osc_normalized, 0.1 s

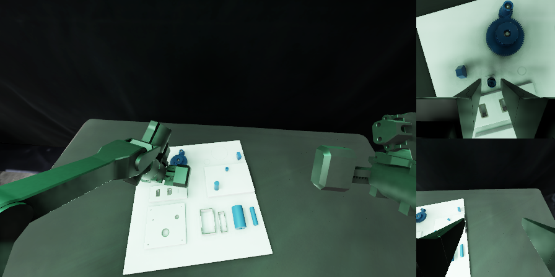R 347 -250 284, 76 1 -65, -1 -100 -2, 86. L 401 155 38, 32 -2 -95, -6 -100 0, 28. Camera 151 -14 558, 63 6 -78, 9 -100 -1

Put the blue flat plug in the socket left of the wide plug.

[0.000, 0.000, 0.000, 0.000, 0.000, 0.000, -0.99, 0.002, 0.008, 0.044, -0.001, -0.006, 0.012, 0.34]
